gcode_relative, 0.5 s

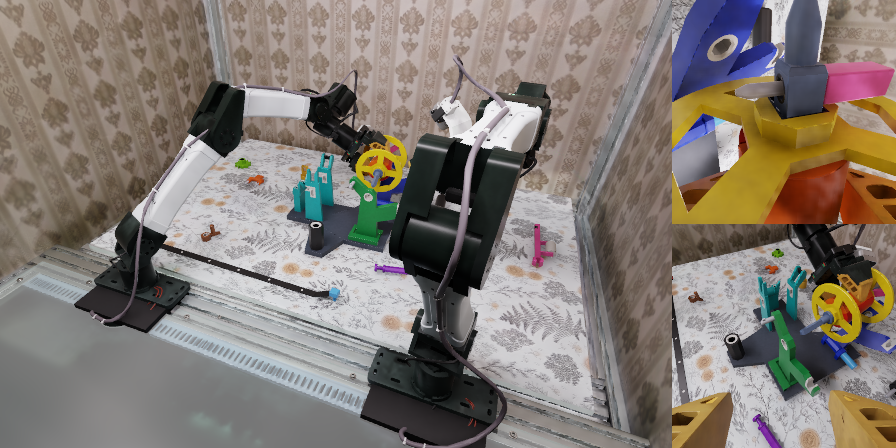R 263 -205 273, 42 79 -45, 89 -46 1, 53. L 485 -60 146, 5 -87 -48, 11 -48 87, 51. Camera -405 -304 598, 76 31 -58, 38 -92 0

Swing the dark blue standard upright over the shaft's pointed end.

T1 G91 G1 X0.0 Y0.0 Z0.0 A0.0 B0.0 C0.0 S53.6
T2 G91 G1 X-1.0 Y-0.1 Z-6.1 A0.2 B0.2 C-0.2 S40.5
